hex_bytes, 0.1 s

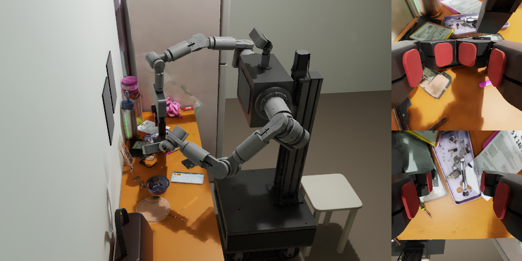R -212 1214 1768, -5 99 12, -23 -13 96, 106. L -243 1249 1655, -26 59 76, 95 3 31, 1. Camera 1273, 0 56 83, 100 0 0

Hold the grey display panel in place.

8008198258017EA8010007FB7F580E800800800FFF
